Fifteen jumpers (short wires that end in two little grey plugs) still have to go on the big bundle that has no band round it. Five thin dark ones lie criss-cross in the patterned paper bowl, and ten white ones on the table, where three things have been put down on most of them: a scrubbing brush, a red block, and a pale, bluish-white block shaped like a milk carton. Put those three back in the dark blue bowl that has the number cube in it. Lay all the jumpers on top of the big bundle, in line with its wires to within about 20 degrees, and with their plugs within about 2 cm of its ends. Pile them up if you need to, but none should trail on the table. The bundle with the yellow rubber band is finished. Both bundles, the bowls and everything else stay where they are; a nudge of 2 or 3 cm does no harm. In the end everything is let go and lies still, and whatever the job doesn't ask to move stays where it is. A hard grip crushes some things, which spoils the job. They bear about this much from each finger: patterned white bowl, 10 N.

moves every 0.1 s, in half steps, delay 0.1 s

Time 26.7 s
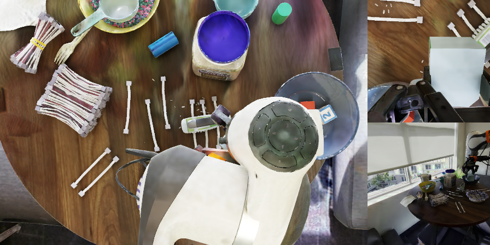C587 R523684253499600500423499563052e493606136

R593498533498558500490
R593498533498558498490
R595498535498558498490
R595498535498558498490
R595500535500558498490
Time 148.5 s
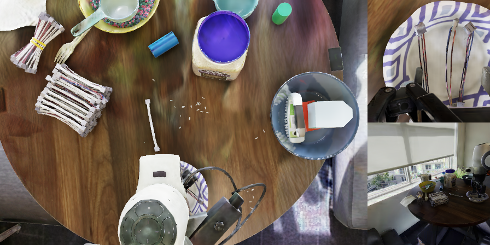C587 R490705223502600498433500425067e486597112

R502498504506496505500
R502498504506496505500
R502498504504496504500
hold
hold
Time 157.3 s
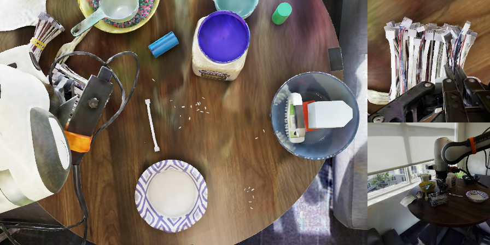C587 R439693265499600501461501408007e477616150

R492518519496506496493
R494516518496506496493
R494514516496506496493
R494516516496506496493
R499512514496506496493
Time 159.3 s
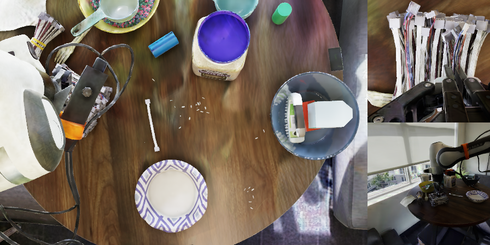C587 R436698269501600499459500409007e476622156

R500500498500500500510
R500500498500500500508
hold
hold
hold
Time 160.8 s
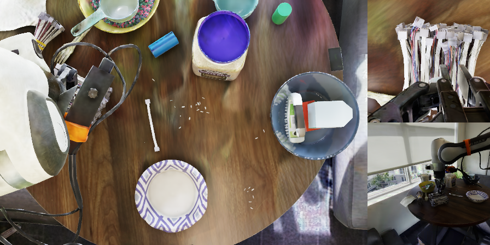C587 R441692269501600500455501411016e477619155

R569500473498552502500
R567512472498554502500
R565514474500556502500
R565512476504556502500
R564510478506556503500
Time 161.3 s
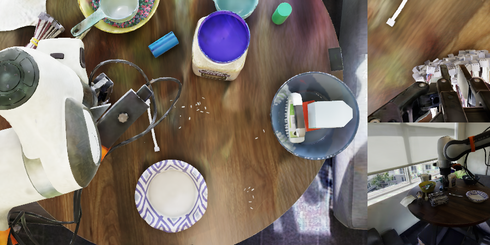C587 R455691266502600498429500429016e481615150

R564508478506558503500
R564508478506558505500
R564510480506558505500
R564512480506558505500
R564528480504550502500
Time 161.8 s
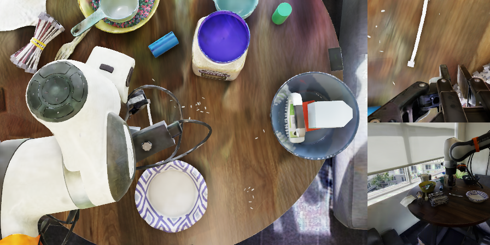C587 R467693262502600498409501459016e484611146

R560538482504542502500
R544536486506530503500
R527542491506518505500
R513540493506510505500
R504538496506506505500
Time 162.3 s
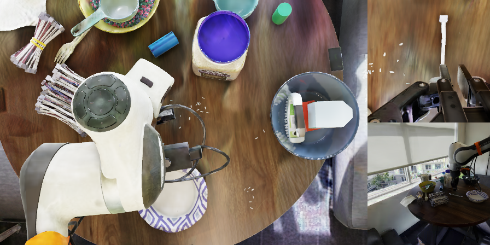C587 R477700260502600497402501478016e486610144

R504534498506504505500
R504528500506504503500
R504522502506502503500
R504520504506502503500
R503518506506502503500
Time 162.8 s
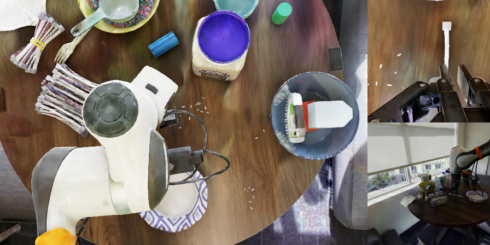C587 R478706258502600497402501479016e486610144

R505518507506502503500
R505518509504502502500
R505514509
R503508510504502502500
R503506512506502503500
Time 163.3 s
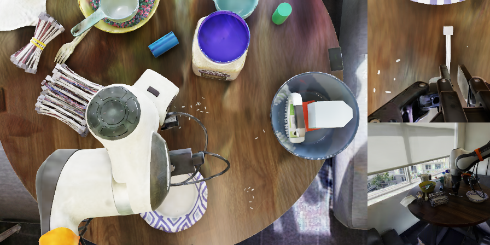C587 R478709258502600497402501479016e486610144

R503504512506502503500
R503504512506502503500
R503504512506502503500
R501504510
R499502506
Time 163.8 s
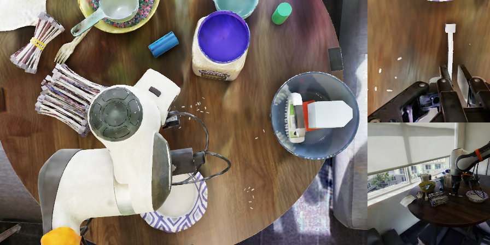C587 R478710259501600499402501480016e487610144

hold
hold
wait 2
R498504500498502500500
R500508502498504500500
R500512502
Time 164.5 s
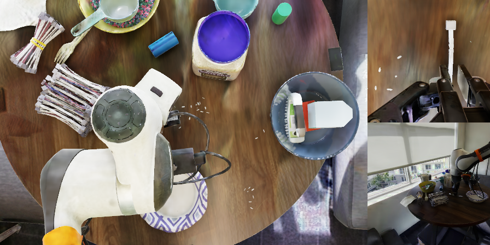C587 R478710259500600500402500481016e487610144

R500514502
R500514502
R500514502
R500514502
R500512502
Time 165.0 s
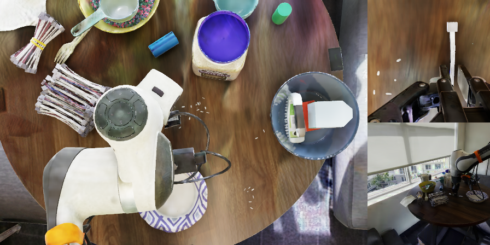C587 R478712259500600499402500481016e487611145

R500514502
R500518502
R500520502
R500500500500500500500
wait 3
R500502500
hold
R500502500500500500484
R500502500500500500484
R500502500500500500488
hold
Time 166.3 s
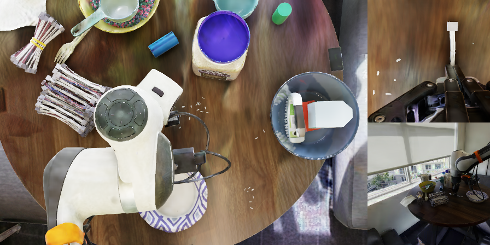C587 R478712259500600500402500481004e487610145

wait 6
R500468500
R500432500
R500398500
R501370494
R499394490
R497428488
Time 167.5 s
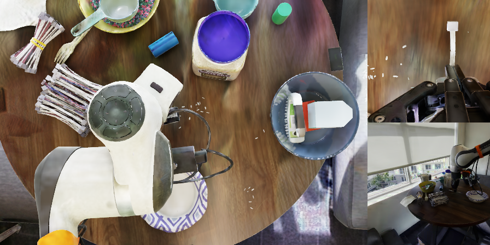C587 R479702261500600502402501481004e486609143

R497464488
R497486490494498501497
R497490490494498501497
R497490494
R496490500
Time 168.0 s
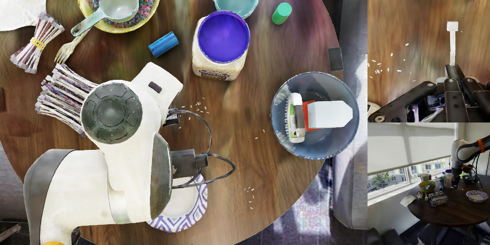C587 R479696259500600501402500482004e486608141

R498494502
hold
hold
hold
R502504502
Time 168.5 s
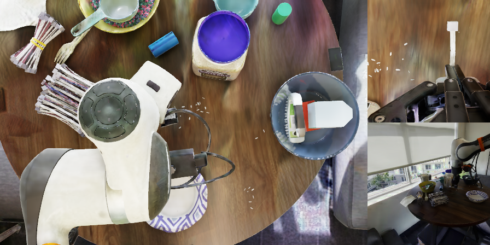C587 R478695259500600500402500481004e486608141

hold
hold
hold
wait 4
R477480512500496500497
R454460522500490500497
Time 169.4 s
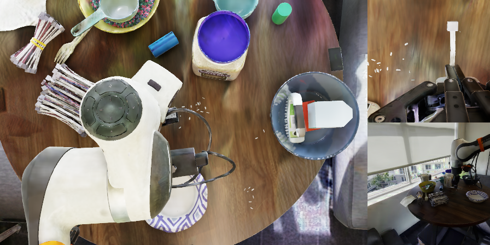C587 R478695259500600499402500481004e487608141

R439460528500476498497
R435470532500462498497
R437486532500454496497
R442498535498450496497
R446502535499448494497
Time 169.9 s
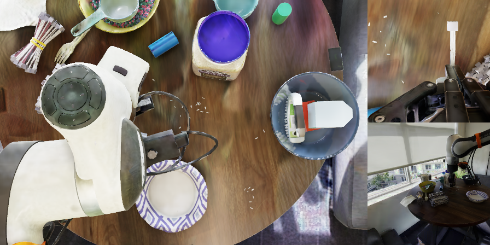C587 R467689263498600500407498463004e485610144

R448502537501446494497
R448500537501446494497
R446500537501446492497
R446498537501446492497
R444498539501446492497
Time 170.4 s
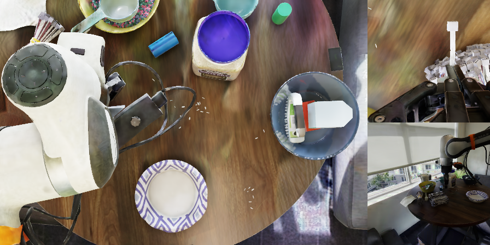C587 R456689268497600500425498434004e482616151

R444502539501446494497
R446504539503448494497
R463506532503462494497
R471516527503476492497
R478522522501488492497
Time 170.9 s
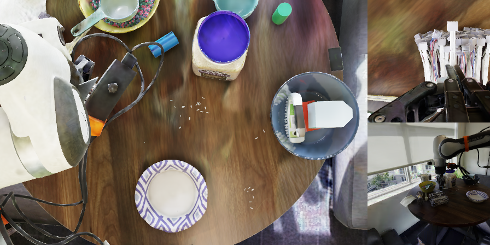C587 R446689273497600499448498415004e479622158

R480524518501492492497
R480524516501494494497
R485520513503496494497
R487518511503496492497
R487516511503496492497
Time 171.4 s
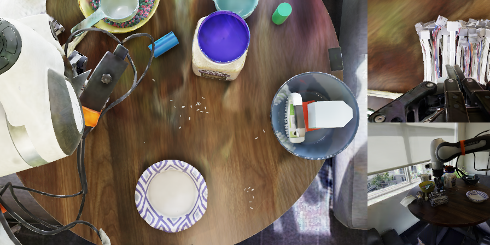C587 R443693275497600499452497413004e478626161

R485514513503496492497
R485514515503496492497
R489512513503496492497
R495508510503498492497
R497504506503498492497
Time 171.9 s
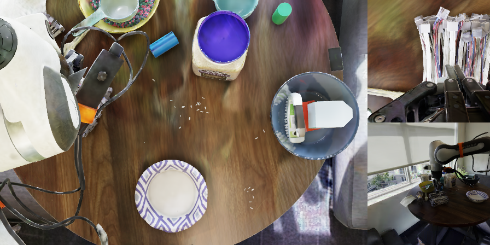C587 R441695277497600499453497412004e476628162

R500500504503498492497
R500500504503498492497
R500500504503498492497
R498502502503500494497
hold
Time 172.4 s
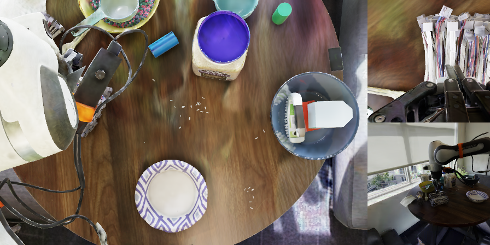C587 R441695277499600499453499412004e476629162

hold
R504502502
R504500502
hold
hold
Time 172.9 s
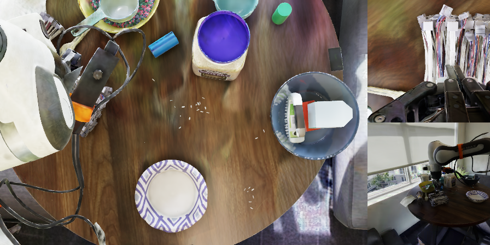C587 R441696277500600500454500411004e475629162

hold
hold
hold
hold
hold
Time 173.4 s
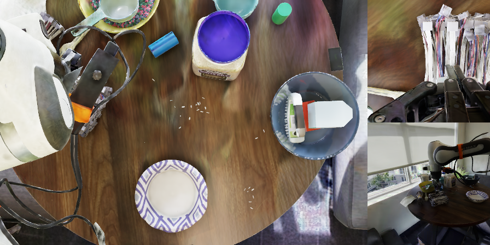C587 R440695277501600500453500412004e475629162

hold
R500500500500498500514
R500500500500498500510
R500500500500498500508
hold
hold
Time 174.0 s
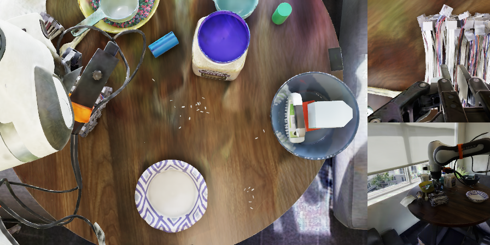C587 R441695277501600500453500412015e475629162

hold
hold
hold
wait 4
R500456498
R498410498
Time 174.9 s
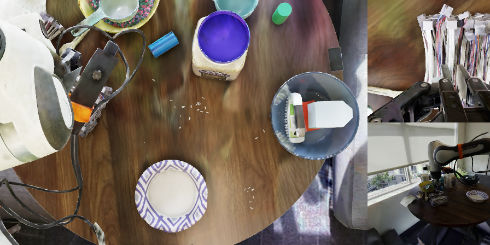C587 R440695277501600500454500411013e475629162

R495370487500500500540
R490350479498500500540
R485348472498500500540
R483352472498502500540
R487406487498502500540
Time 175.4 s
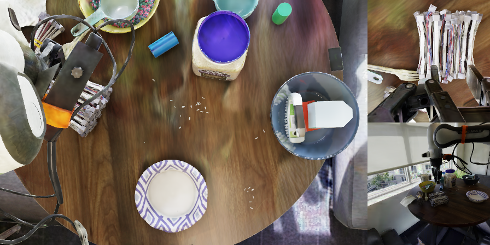C587 R439674274501600500454501411037e473629162

R494458499498502500540
R501498508496502500532
R507516511494502499522
R507512511496502500513
R505494509
